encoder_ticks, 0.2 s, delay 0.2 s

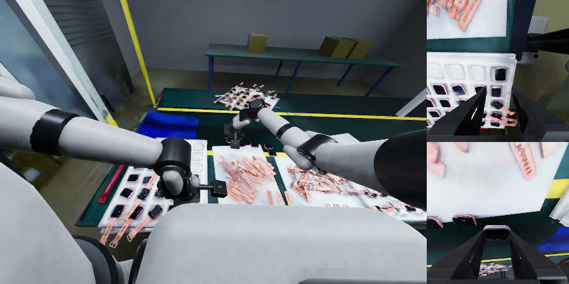R joints -39 9 -28 -65 -87 -63 -59, 599 -53 46, 21 6 -98, 1 100 7, 43. L joints -80 58 -107 -142 47 60 -4, 225 112 117, 0 -6 -100, -100 -8 0, 49. Torso joints 526. Base. Camera 60 56 567, 70 -2 -71, 1 -100 4
1607,2146,1730,1310,1063,1336,1379,43,1137,2712,831,434,2577,2733,2008,49,526,0,0,2048

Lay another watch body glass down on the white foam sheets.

1597,2108,1728,1362,1000,1338,1387,32,1158,2641,818,478,2656,2757,2091,50,526,0,0,2048
